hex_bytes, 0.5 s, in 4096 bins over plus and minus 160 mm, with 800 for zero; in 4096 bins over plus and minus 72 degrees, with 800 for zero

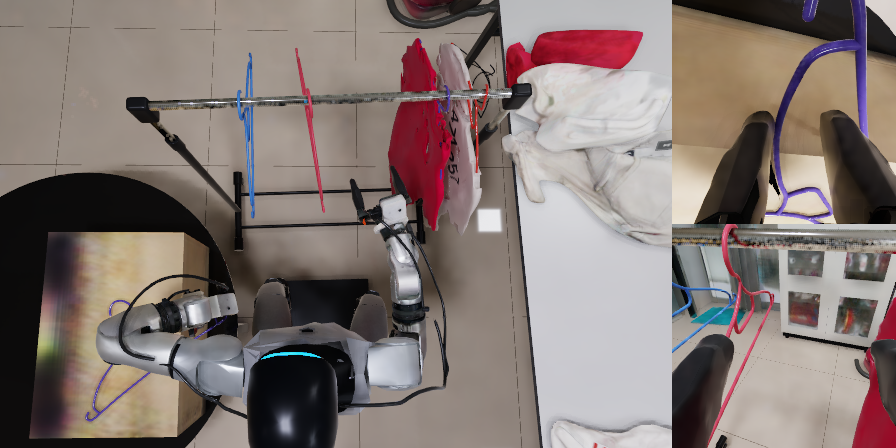R 107 955 270, -32 9 94, 95 2 32, 77. L -290 1142 -14, -22 97 -13, 26 -7 -96, 23. Camera 1863, 3 98 18, 100 -3 0

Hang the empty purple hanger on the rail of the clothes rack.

8008008008008008000008057D78525567F88C1B62
